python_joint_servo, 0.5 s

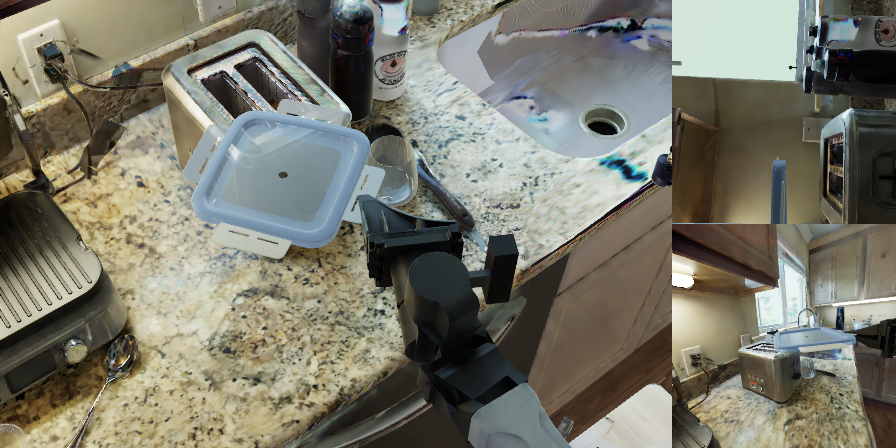R joints -5 42 39 5 26 87, 315 -61 275, 86 -51 2, 0 -5 -100, 1. Camera -186 355 1025, 51 -38 -77, -60 -80 0
arm.servo_j([-0.085, 0.739, 0.686, 0.082, 0.451, 1.521])
arm.gripper.move(0.001)

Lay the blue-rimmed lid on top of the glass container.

arm.servo_j([0.169, 0.749, 0.626, 0.090, 0.609, 1.528])
arm.gripper.move(0.000)
